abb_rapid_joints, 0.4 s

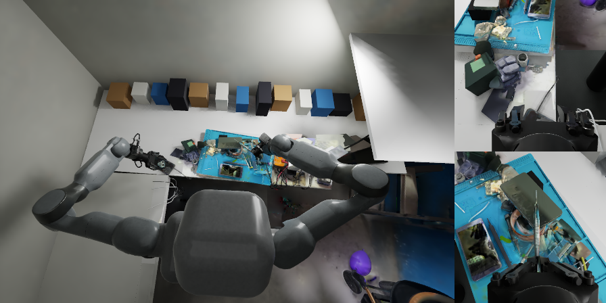R joints 43 33 -101 107 82 -37 -9, 465 -158 145, 21 35 -91, 84 -55 -2, 6. L joints -15 -11 72 -89 -28 -7 61, 369 349 120, 0 -55 -84, -100 0 1, 58. Camera 61 -42 1257, 33 2 -94, 5 -100 0
T_ROB_R: MoveAbsJ [43.4,32.8,-101.0,107.2,81.8,-36.6,-8.7], vmax, fine, tool0;
T_ROB_R: g_MoveTo 6.4;
T_ROB_L: MoveAbsJ [-14.5,-10.5,72.3,-88.9,-28.3,-6.7,60.6], vmax, fine, tool0;
T_ROB_L: g_MoveTo 57.8;

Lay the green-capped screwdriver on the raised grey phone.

T_ROB_R: MoveAbsJ [42.2,54.8,-105.5,86.7,72.1,-23.0,-30.3], vmax, fine, tool0;
T_ROB_R: g_MoveTo 0.0;
T_ROB_L: g_MoveTo 58.4;
